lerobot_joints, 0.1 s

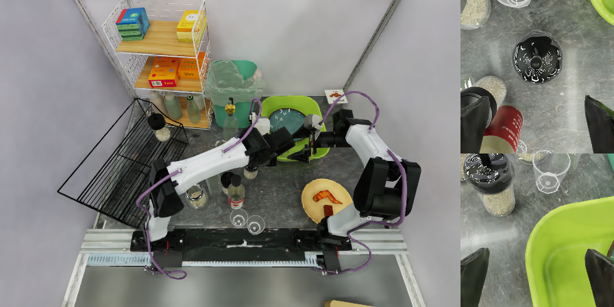R joints -10 94 68 -59 -69 -87, 316 -201 169, 19 92 -34, 98 -18 6, 83. L joints -64 115 113 -70 -34 -57, 252 -54 192, 61 0 -79, -2 -100 -1, 82. Camera -114 17 859, 50 2 -86, 0 -100 -2
{"right_j1.pos": -9.9, "right_j2.pos": 94.1, "right_j3.pos": 67.8, "right_j4.pos": -58.6, "right_j5.pos": -69.4, "right_j6.pos": -87.1, "right_grip.pos": 100, "left_j1.pos": -64.1, "left_j2.pos": 114.8, "left_j3.pos": 112.6, "left_j4.pos": -70.2, "left_j5.pos": -33.9, "left_j6.pos": -57.1, "left_grip.pos": 98}

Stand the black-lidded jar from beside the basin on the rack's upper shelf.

{"right_j1.pos": -9.9, "right_j2.pos": 94.1, "right_j3.pos": 67.8, "right_j4.pos": -58.6, "right_j5.pos": -69.4, "right_j6.pos": -87.1, "right_grip.pos": 99, "left_j1.pos": -62.7, "left_j2.pos": 117.7, "left_j3.pos": 114.4, "left_j4.pos": -71.5, "left_j5.pos": -32.3, "left_j6.pos": -58.9, "left_grip.pos": 100}
